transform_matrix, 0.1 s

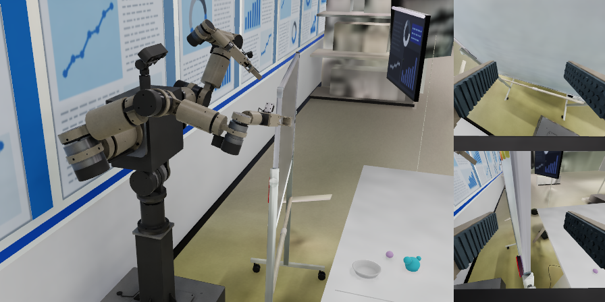R 538 -45 542, 13 96 -27, 99 -14 -2, 75. L 332 418 591, 63 33 -70, 42 -90 -5, 75. Camera 935 -1682 1036, -32 88 -34, 94 34 0
right matrix: 0.053 0.991 0.126 0.538 0.263 -0.135 0.955 -0.045 0.963 -0.017 -0.267 0.542; gripper: 0.075
left matrix: 0.651 0.424 0.630 0.332 0.268 -0.904 0.332 0.418 0.710 -0.047 -0.702 0.591; gripper: 0.075

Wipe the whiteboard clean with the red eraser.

right matrix: 0.052 0.991 0.126 0.538 0.262 -0.135 0.955 -0.045 0.964 -0.017 -0.267 0.542
left matrix: 0.638 0.425 0.642 0.297 0.288 -0.905 0.313 0.447 0.714 -0.015 -0.700 0.610; gripper: 0.076
